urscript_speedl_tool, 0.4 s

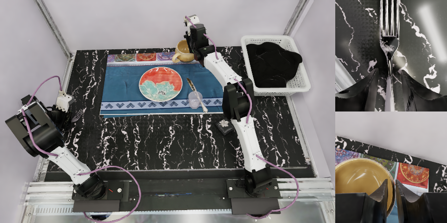R 106 824 856, -10 43 90, 96 -21 20, 9. L -489 962 491, 25 86 45, 89 -2 -46, 30. Camera 982, -2 87 50, 100 3 0

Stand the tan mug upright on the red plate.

speedl(in_tool([0.004, -0.048, -0.030, 0.11, -0.01, -0.06]), a=5) # right
rq_move(255) # right
speedl(in_tool([0.000, -0.001, 0.002, 0.00, 0.00, 0.00]), a=5) # left
rq_move(165) # left
